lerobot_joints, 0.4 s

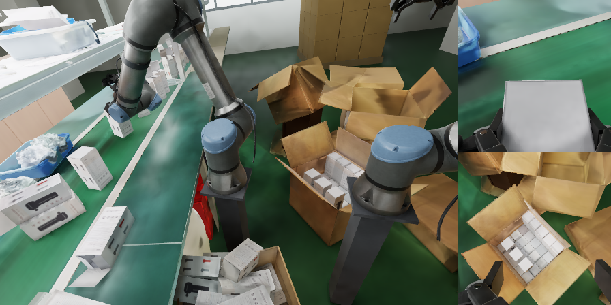R joints -73 -53 -111 -77 82 15, 367 -312 1174, 50 1 -87, -1 -100 -2, 87. L joints -10 -112 -118 12 90 -1, 249 898 910, 14 77 -62, 98 -18 0, 74. Camera -565 2 1326, 75 30 -59, 27 -95 -13
{"right_j1.pos": -72.8, "right_j2.pos": -52.7, "right_j3.pos": -111.2, "right_j4.pos": -77.2, "right_j5.pos": 82.2, "right_j6.pos": 15.3, "right_grip.pos": 100, "left_j1.pos": -9.9, "left_j2.pos": -112.5, "left_j3.pos": -118.0, "left_j4.pos": 12.0, "left_j5.pos": 90.0, "left_j6.pos": -0.7, "left_grip.pos": 85}

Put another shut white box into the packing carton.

{"right_j1.pos": -72.8, "right_j2.pos": -52.7, "right_j3.pos": -111.2, "right_j4.pos": -77.2, "right_j5.pos": 82.2, "right_j6.pos": 15.3, "right_grip.pos": 100, "left_j1.pos": -10.0, "left_j2.pos": -112.8, "left_j3.pos": -118.7, "left_j4.pos": 14.7, "left_j5.pos": 90.1, "left_j6.pos": -0.7, "left_grip.pos": 84}
